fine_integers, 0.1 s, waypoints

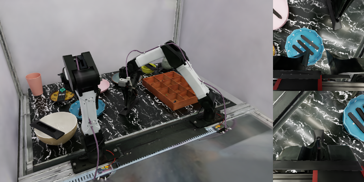R 273 45 38, -52 62 -59, 77 64 0, 10. L 298 225 83, 25 -66 -70, -93 -37 2, 62. Camera -633 421 705, 78 -37 -51, -44 -90 0
27310,4459,3812,-9466,-20351,-4871,952,29781,22507,8304,21169,-14210,8679,6165

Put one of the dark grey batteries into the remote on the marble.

27298,4499,3953,-9521,-20419,-4962,0,29730,22551,8257,21173,-14213,8722,6196
